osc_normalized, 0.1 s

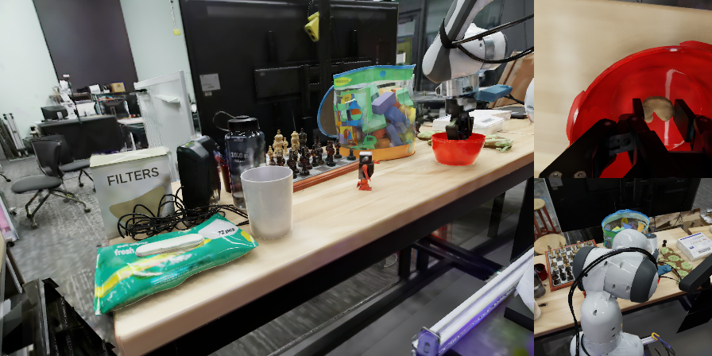R 342 -344 40, -9 -8 -99, -9 99 -7, 34. Camera -66 584 277, 82 -47 -31, -52 -85 -9

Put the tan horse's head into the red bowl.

[-0.001, 0.003, 0.016, -0.004, 0.004, -0.002, -0.13]
